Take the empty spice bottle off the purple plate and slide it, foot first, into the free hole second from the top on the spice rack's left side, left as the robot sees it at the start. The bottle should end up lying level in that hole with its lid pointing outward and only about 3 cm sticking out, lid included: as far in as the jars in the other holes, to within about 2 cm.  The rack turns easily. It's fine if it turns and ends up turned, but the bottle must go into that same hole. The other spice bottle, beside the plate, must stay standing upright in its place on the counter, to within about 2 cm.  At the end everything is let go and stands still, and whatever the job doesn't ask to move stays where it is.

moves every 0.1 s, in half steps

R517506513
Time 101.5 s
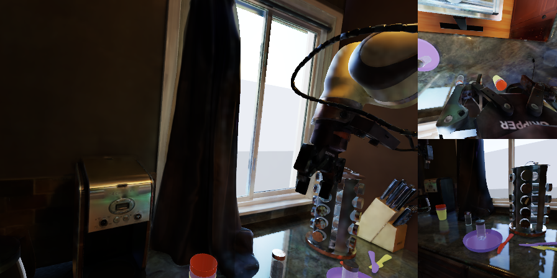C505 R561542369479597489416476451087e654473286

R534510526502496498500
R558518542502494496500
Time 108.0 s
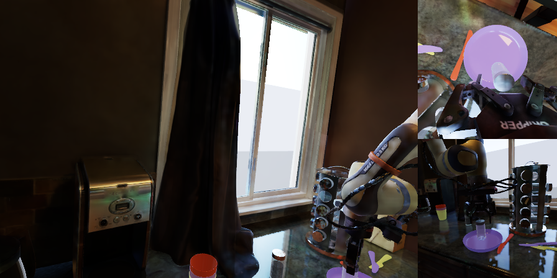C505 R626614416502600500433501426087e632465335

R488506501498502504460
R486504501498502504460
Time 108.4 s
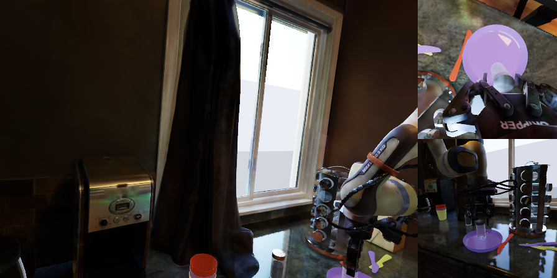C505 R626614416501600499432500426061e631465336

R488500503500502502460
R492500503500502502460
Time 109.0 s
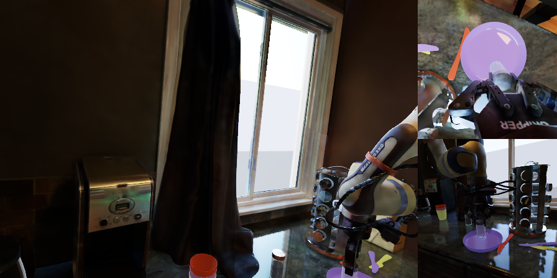C505 R625614416500600499432500427044e631465336

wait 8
R500482500498498496490
R498464502498496492490
R496446506499488482490
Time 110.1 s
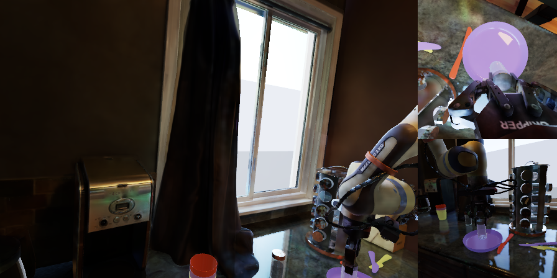C505 R625613417502600500434501425044e631465336

R492432507500484472490
R486428507500480464490
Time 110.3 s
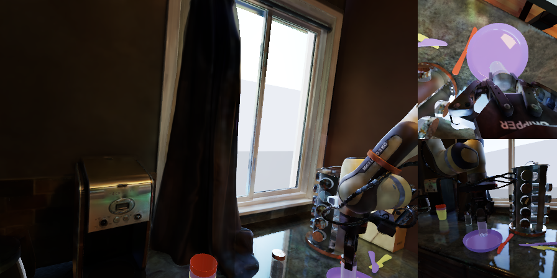C505 R624610418509600500439505421044e632465334

R485428509501478458490
R489434511501476454490
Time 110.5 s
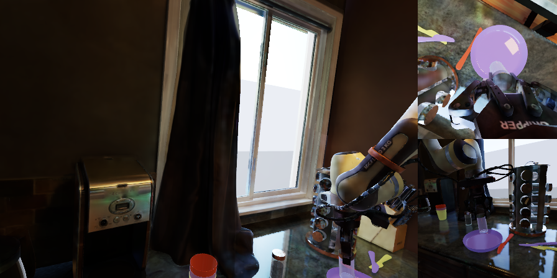C505 R622606419518598501446511417044e631465332

R491436515503474450490
R493440520503474450490
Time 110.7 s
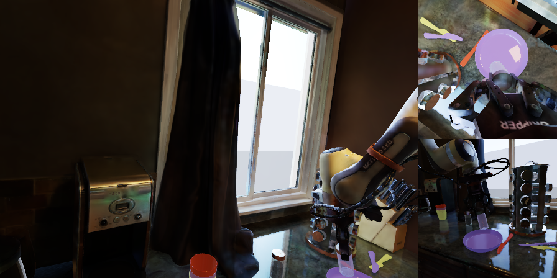C505 R621603420529596503455516412044e630464332

R493440524505474448490
R494442530505476448490
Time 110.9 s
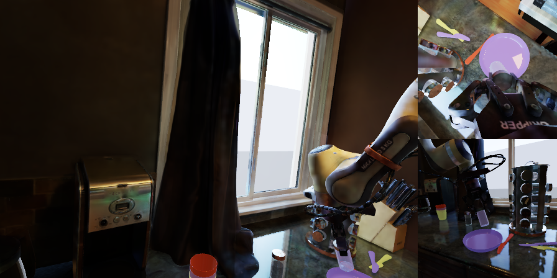C505 R619599421539592506465520409044e629464332

R494444536507476446490
R494446540507474446490
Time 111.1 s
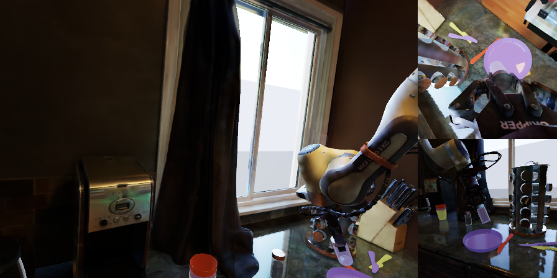C505 R618596423548587509475524406044e627465332

R493448544507474446490
R491448546509474446490
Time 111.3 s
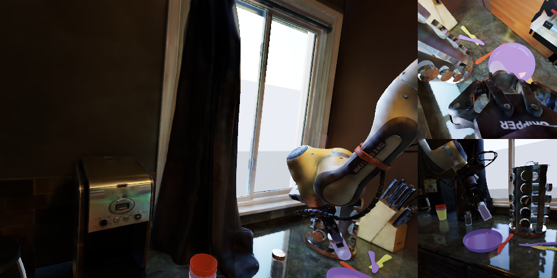C505 R616594425557581514486526404044e624465334

R491448550509474446490
R491448550511474447490
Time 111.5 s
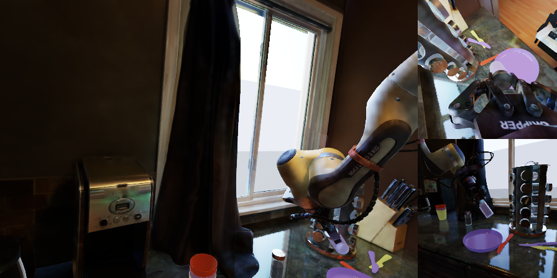C505 R615591428565574519497527404044e621466336

R489446551511472447490
R489446551513472447490
